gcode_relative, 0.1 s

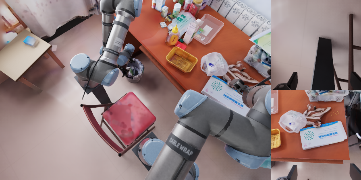R 371 -362 1219, 50 3 -87, 1 -100 -3, 88. L 245 349 475, -45 1 -89, 18 -98 -10, 88. Camera -61 -237 1779, 23 27 -94, 76 -65 0

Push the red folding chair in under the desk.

T2 G91 G1 X-8.7 Y-10.3 Z10.0 A-0.3 B0.7 C-2.6 S87.6
